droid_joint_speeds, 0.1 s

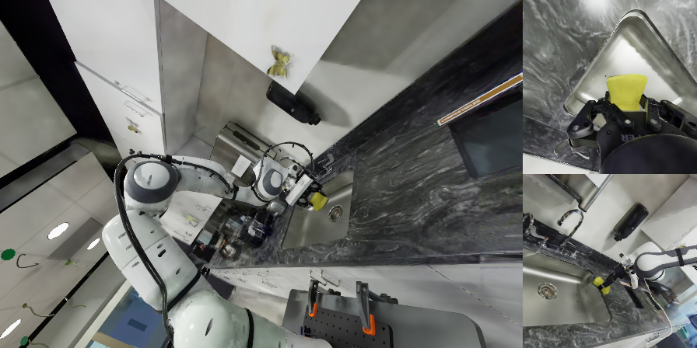R joints -5 19 11 -133 1 158 -34, 545 75 84, 11 9 -99, -61 79 1, 66. Camera 42 -514 477, 60 79 -13, 36 -41 -84

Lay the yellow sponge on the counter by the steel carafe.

[0.27, 0.03, -0.01, 0.04, -0.09, 0.00, 0.35, 0.71]
